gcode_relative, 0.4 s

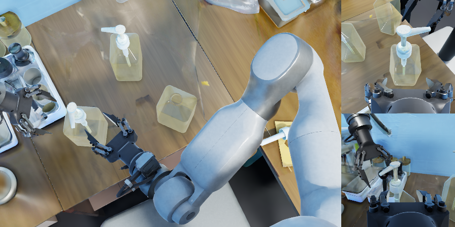R 455 73 224, 85 34 -39, 36 -93 -2, 62. L 532 174 185, -25 -47 -85, -88 47 0, 89. Camera 149 9 1216, 25 -11 -96, -42 -91 0

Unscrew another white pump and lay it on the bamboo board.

T1 G91 G1 X-1.2 Y10.1 Z-1.7 A-0.9 B-1.4 C0.4 S63.7
T2 G91 G1 X0.0 Y0.2 Z0.0 A0.0 B0.0 C0.0 S89.4
